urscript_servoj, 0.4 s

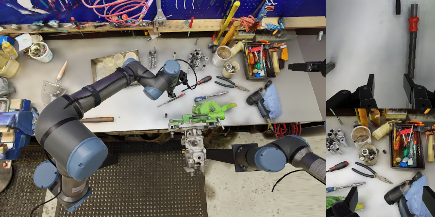R joints -72 -53 -112 -76 82 14, 371 -574 424, 51 2 -86, 3 -100 -1, 88. L joints -134 -127 -80 -63 90 23, 419 -62 60, 1 0 -100, -93 -37 -1, 42. Camera 74 10 985, 25 -4 -97, -6 -100 2
servoj([-1.2482, -0.9203, -1.9522, -1.3280, 1.4352, 0.2513]) # right
rq_move(0) # right
servoj([-2.3322, -2.2170, -1.3978, -1.0922, 1.5759, 0.4099]) # left
rq_move(132) # left

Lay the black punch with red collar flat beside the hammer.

servoj([-2.4026, -2.2745, -1.3391, -1.0955, 1.5759, 0.3191]) # left
rq_move(134) # left
